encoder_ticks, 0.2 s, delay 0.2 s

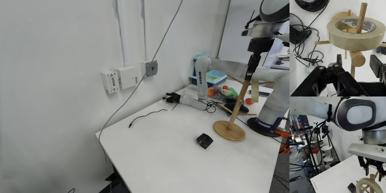R joints -1 14 -26 -101 6 114 -40, 566 -263 345, -1 -1 -100, -19 98 -1, 52. Camera 452 456 553, 70 -54 -48, -63 -78 -5
2032,2212,1754,900,2122,3340,1594,52

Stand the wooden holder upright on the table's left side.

2029,2216,1758,875,2133,3366,1567,12
